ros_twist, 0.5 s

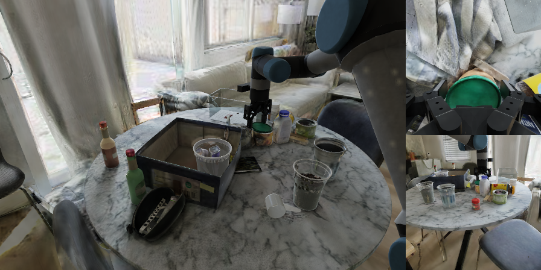R 730 -227 78, 0 1 -100, 0 -100 -1, 76. Camera 107 520 520, 71 -53 -46, -61 -79 -3

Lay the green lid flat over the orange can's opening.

twist: {linear: {x: -0.001, y: 0.000, z: -0.002}, angular: {x: 0.00, y: 0.00, z: 0.00}}
gripper: {position: 0.085}
